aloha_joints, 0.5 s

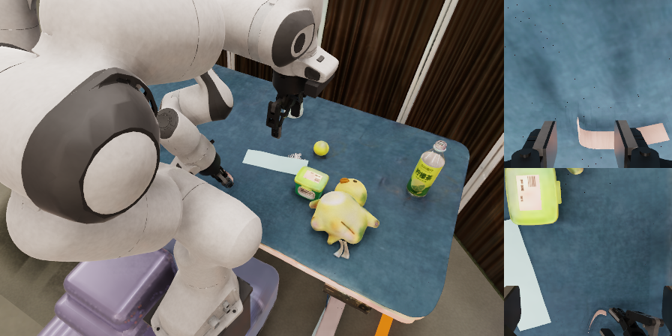R joints 0 -40 1 -154 0 113 44, 331 -246 305, -1 0 -100, -100 -2 1, 85. L joints -7 16 -38 -149 108 160 9, 285 -81 41, 41 -14 -90, 33 94 1, 35. Camera -225 -522 830, 56 37 -74, 56 -83 0
[-0.120, 0.284, -0.656, -2.596, 1.885, 2.787, 0.151, 0.41, -0.006, -0.701, 0.015, -2.683, 0.008, 1.976, 0.774, 1.00]

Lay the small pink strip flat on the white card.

[-0.126, 0.351, -0.647, -2.563, 1.910, 2.764, 0.140, 0.41, -0.006, -0.701, 0.015, -2.683, 0.008, 1.976, 0.774, 1.00]
